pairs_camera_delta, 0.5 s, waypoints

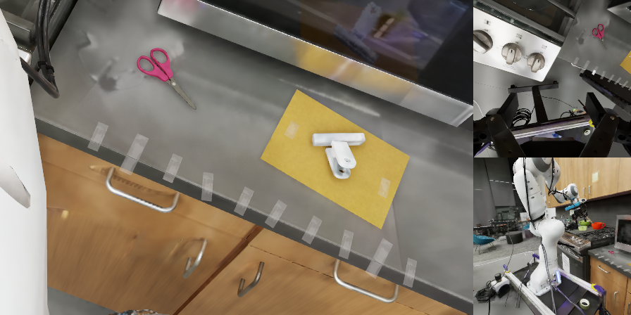R -248 -159 677, -7 35 93, 99 -8 10, 88. Camera 1008, 30 -41 -86

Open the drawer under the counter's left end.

position x=+26 y=+31 z=+28 rotation rx=-0.5 ry=+0.6 rz=-10.3 grip=-53
